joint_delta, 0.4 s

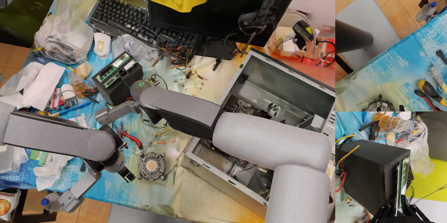R joints 87 9 -113 -82 5 23 11, 529 178 171, 58 59 -56, 31 48 82, 11. L joints -102 40 123 -126 27 -35 -56, 238 100 109, -3 -6 -100, 55 83 -7, 35. Camera 163 -45 883, 35 7 -93, 20 -98 0

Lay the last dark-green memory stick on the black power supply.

R502504500492501504501498 L500500500500500500500501
